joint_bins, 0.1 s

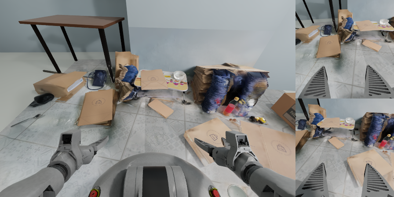R joints -107 0 11 -165 5 -57 6, 341 -268 447, 77 0 -63, 1 -100 1, 119. L joints 107 -1 -11 -166 -3 57 -6, 345 283 461, 79 4 -61, 2 -100 -3, 119. Base. Camera 45 26 975, 75 0 -66, 0 -100 0

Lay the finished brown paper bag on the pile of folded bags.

128 128 128 128 128 128 128 253 128 128 128 128 128 128 128 253 132 129 128
